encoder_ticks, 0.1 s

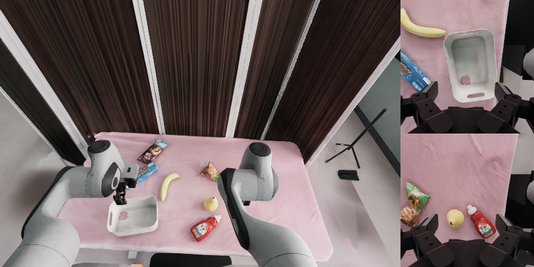R joints -1 -42 -1 -155 0 114 44, 329 -254 302, 1 1 -100, -100 0 -1, 85. L joints -1 -40 1 -154 -1 113 45, 326 247 294, -2 -2 -100, -100 0 2, 85. Camera -64 -67 1155, 65 0 -76, 1 -100 1
2042,1574,2041,290,2053,3339,2548,85,2039,1596,2060,293,2040,3333,2562,85

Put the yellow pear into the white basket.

2042,1574,2041,290,2053,3339,2548,85,2017,1621,2061,294,2017,3351,2572,85
